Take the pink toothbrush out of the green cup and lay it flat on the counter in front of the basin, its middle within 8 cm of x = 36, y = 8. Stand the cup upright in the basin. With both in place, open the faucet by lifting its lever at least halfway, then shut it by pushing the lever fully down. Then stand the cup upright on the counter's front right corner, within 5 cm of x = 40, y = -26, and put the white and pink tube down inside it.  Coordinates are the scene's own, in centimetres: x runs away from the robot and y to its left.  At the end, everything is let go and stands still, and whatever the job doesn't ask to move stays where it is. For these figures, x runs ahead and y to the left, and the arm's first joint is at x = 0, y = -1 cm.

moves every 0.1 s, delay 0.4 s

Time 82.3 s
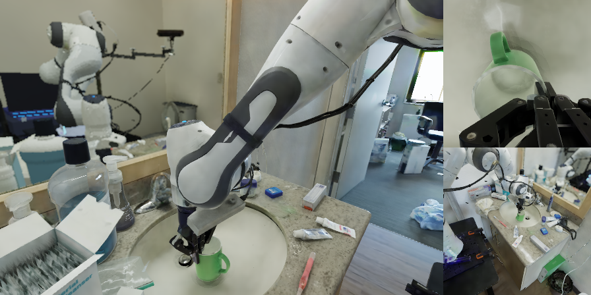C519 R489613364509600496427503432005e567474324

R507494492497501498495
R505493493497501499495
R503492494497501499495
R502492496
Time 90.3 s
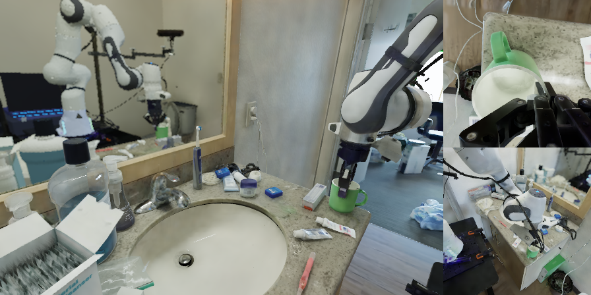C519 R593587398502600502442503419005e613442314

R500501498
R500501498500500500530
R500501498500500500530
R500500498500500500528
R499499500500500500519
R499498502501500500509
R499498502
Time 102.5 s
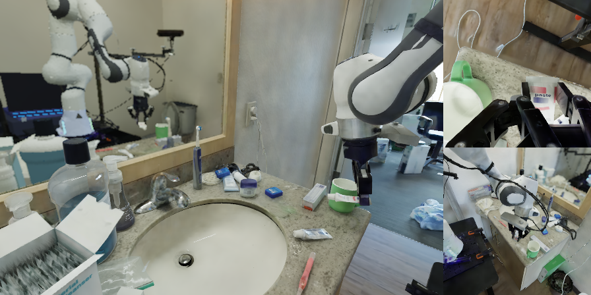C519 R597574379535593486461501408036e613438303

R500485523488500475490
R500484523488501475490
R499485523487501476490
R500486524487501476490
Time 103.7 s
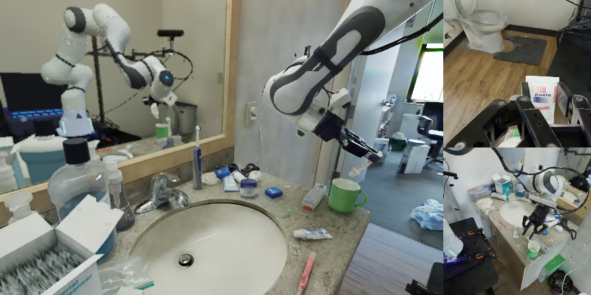C519 R610554396585541466460505408036e593458331

R487544511495500502490
R487541509496500503490
R487536507496500504490
R486533506497500504490
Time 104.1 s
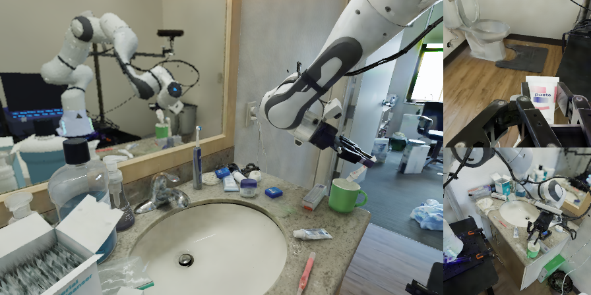C519 R609561400586538465460504408036e590465336

R486531505497500504490
R486530504498500505490
R487529503498500505490
R488529502498501505490
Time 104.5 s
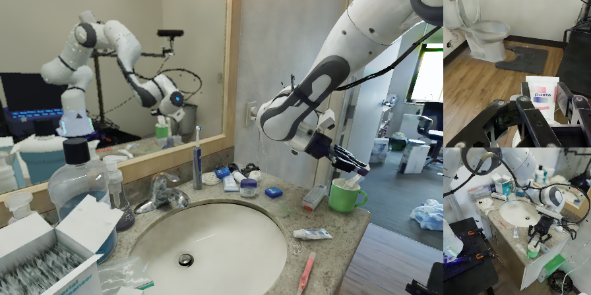C519 R608568402586536465461503408036e588471340

R488528501498501505490
R488526501498501505490
R488526500498501505490
R488525500498501505490
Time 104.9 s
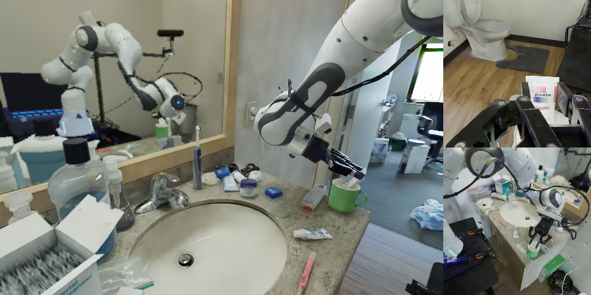C519 R608571403587536465462503408036e587473341

R489524499498501505490
R489522499498501505490
R489521499498502505490
R489521499498502505490
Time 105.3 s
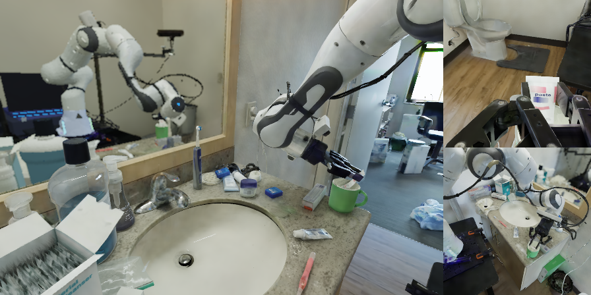C519 R607572403587536465462503408036e586475342

R489521498498502505490
R492518499498501504490
R495513500498501503490
R498507500
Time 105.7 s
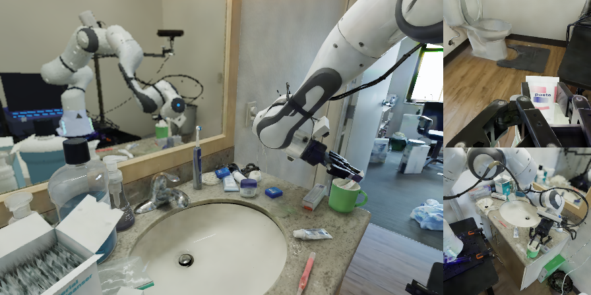C519 R606574403586537465461503408036e586476342

hold
R501498501
R501497500
R501497499
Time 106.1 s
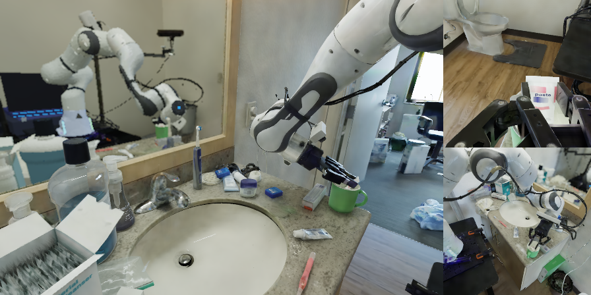C519 R604578403585538464461501408036e585478343

R500497498
R500497498
R501497498
R501497498
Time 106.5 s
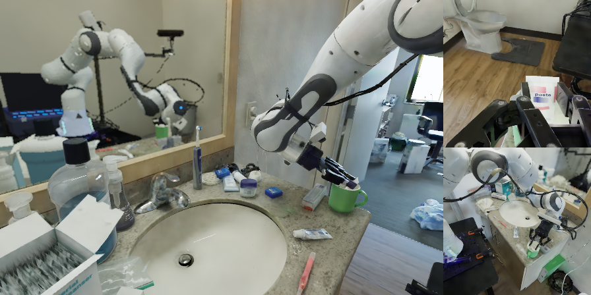C519 R604579403584539463460500408036e586479344

R501497498
R501497498
R501497498
R501498498
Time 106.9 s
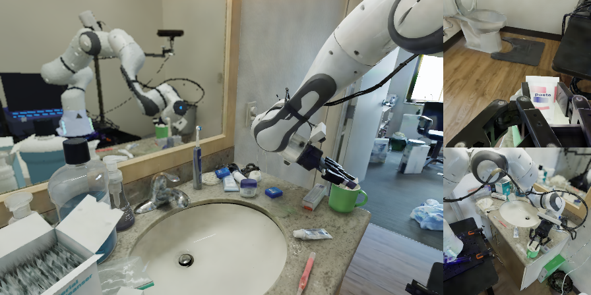C519 R604579403584539463460499408036e586479344

R501498498
R501499498
R501499498
hold
hold
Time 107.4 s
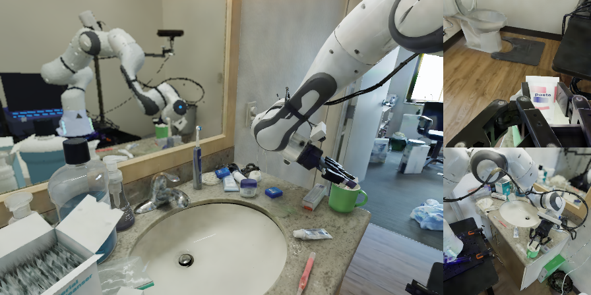C519 R604578403584539463460499408036e586478344

hold
hold
hold
hold
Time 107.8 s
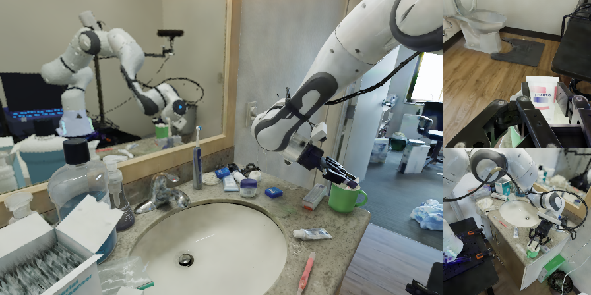C519 R604578403584539463460499408036e586478343

hold
R501500501500500499514
R501500501500500499507
R501500501500500499507
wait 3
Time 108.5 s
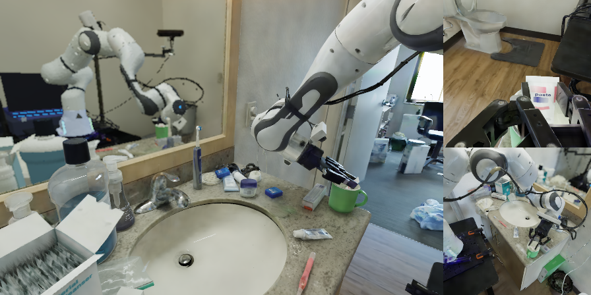C519 R604578403584539463460499408042e586478343

hold
hold
hold
hold
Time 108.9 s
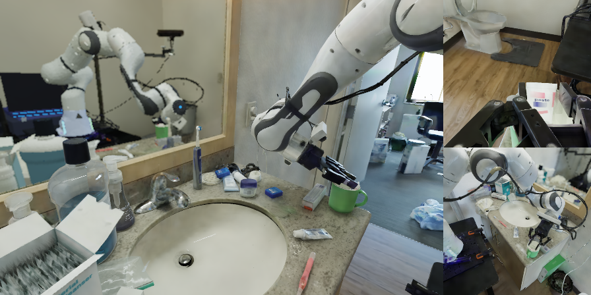C519 R605578403585538463460499408042e586477343

hold
R500501501
R497487502
R495473504
R490458506501499501528
R487446507501499502528
R487447507500499502540
R488453506500499502533
R493470504499499502524
R497485502499499501514
